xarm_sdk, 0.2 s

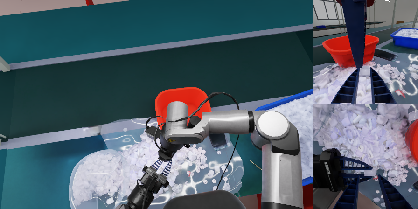R 323 -35 148, -9 9 -99, 69 -71 -13, 39. L 315 -31 105, 70 -71 -5, -71 -70 0, 21. Camera 120 49 1102, 42 -7 -91, -17 -99 0
right.set_servo_cartesian([322.8, -35.0, 148.2, -172.6, 0.3, 44.5])
right.set_gripper_position(328)
left.set_servo_cartesian([314.9, -31.2, 105.4, -180.0, -86.9, -45.5])
left.set_gripper_position(177)

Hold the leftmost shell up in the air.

right.set_servo_cartesian([322.7, -37.3, 148.3, -172.8, 0.4, 44.2])
right.set_gripper_position(323)
left.set_servo_cartesian([314.9, -31.3, 105.6, -179.7, -86.9, -45.8])
left.set_gripper_position(104)
